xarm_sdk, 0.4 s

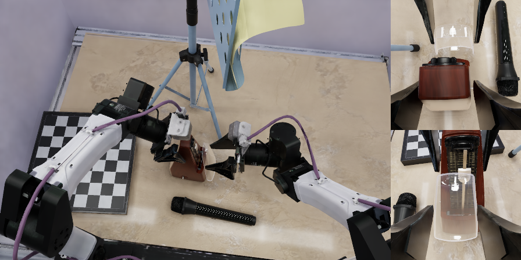R 274 19 141, 4 98 -17, 100 -5 -5, 56. L 287 90 148, -5 -86 -51, -100 5 1, 60. Camera 0 32 918, 40 4 -91, 11 -99 0
right.set_servo_cartesian([274.3, 19.3, 140.5, -163.7, -79.8, 71.2])
right.set_gripper_position(547)
left.set_servo_cartesian([287.2, 90.2, 148.5, 179.1, -59.6, -92.1])
left.set_gripper_position(584)

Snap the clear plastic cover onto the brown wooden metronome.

right.set_servo_cartesian([282.1, 31.6, 159.1, -176.5, -82.8, 84.2])
right.set_gripper_position(148)
left.set_servo_cartesian([287.2, 90.0, 148.5, 179.1, -59.6, -92.2])
left.set_gripper_position(180)
